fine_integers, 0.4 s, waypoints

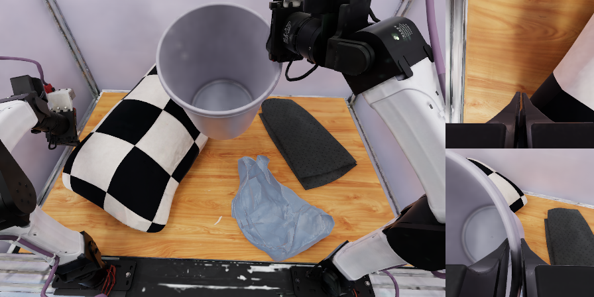R 353 -114 463, 93 26 -27, 26 -96 -1, 11. L 345 440 134, 54 8 -84, 15 -99 0, 0. Camera -124 -25 712, 62 1 -78, 3 -100 1
35319,-11355,46274,-23532,-3070,-17900,1076,34548,44038,13420,-29659,-2236,-8849,0

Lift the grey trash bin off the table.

37885,-11866,49900,-22026,-1326,-19476,0,32736,42310,13077,-29760,-2510,-8622,0
